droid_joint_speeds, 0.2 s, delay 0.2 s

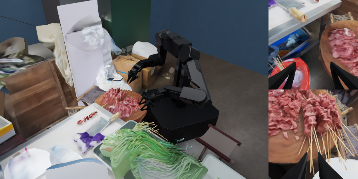R joints 14 28 5 -114 -12 24 42, 330 -216 105, 68 32 -66, 60 -76 25, 20. L joints 28 -62 -67 124 61 49 -19, 396 257 188, 80 -15 -58, -20 -98 -1, 67. Camera 843 1303 1116, -29 -77 -56, -94 35 0

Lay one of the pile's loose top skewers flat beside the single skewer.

[0.00, 0.00, 0.00, 0.00, 0.00, 0.00, 0.00, 0.80, 0.00, -0.01, 0.00, 0.00, 0.00, -0.01, -0.01, 0.32]
